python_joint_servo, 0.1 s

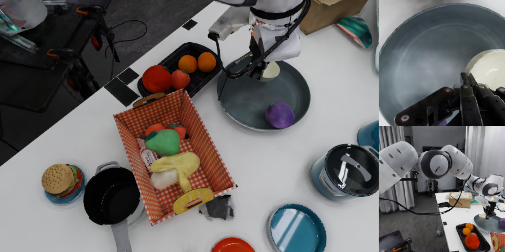R joints -10 55 0 -69 10 127 12, 763 -105 74, 7 12 -99, 44 89 14, 3. Camera 692 -549 577, -12 45 -89, 97 23 -2
arm.servo_j([-0.173, 0.959, 0.000, -1.207, 0.169, 2.219, 0.206])
arm.gripper.move(0.003)

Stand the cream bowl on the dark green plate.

arm.servo_j([-0.162, 1.044, 0.001, -1.129, 0.171, 2.217, 0.222])
arm.gripper.move(0.000)
